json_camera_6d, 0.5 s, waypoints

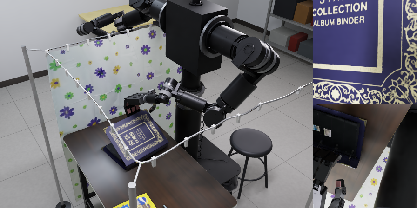R -249 -314 2292, 0 81 59, 97 15 -20, 117, tips -37 85 167, 68 210 227, 66 238 202, 64 257 169. L -64 53 2029, 39 4 92, 80 -50 -32, 71, tips -26 -97 159, -14 -171 180, -22 -192 155, -20 -211 126. Camera 1386, 0 -83 -56
{"right": {"position": [-0.249, -0.314, 2.292], "rotation": [0.252, -0.566, 0.785, 0.968, 0.148, -0.204], "gripper": 0.117, "thumb": [-0.037, 0.085, 0.167], "index": [0.068, 0.210, 0.227], "middle": [0.066, 0.238, 0.202], "ring": [0.064, 0.257, 0.169]}, "left": {"position": [-0.064, 0.053, 2.029], "rotation": [-0.447, -0.865, 0.230, 0.803, -0.501, -0.323], "gripper": 0.071, "thumb": [-0.026, -0.097, 0.159], "index": [-0.014, -0.171, 0.180], "middle": [-0.022, -0.192, 0.155], "ring": [-0.020, -0.211, 0.126]}}

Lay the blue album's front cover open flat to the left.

{"right": {"position": [-0.249, -0.314, 2.292], "rotation": [0.252, -0.566, 0.785, 0.968, 0.148, -0.204], "gripper": 0.117, "thumb": [-0.037, 0.085, 0.167], "index": [0.068, 0.210, 0.227], "middle": [0.066, 0.238, 0.202], "ring": [0.063, 0.257, 0.169]}, "left": {"position": [0.010, 0.025, 1.905], "rotation": [-0.526, -0.728, 0.440, 0.690, -0.668, -0.280], "gripper": 0.070, "thumb": [-0.027, -0.097, 0.159], "index": [-0.014, -0.171, 0.180], "middle": [-0.021, -0.193, 0.155], "ring": [-0.019, -0.212, 0.127]}}
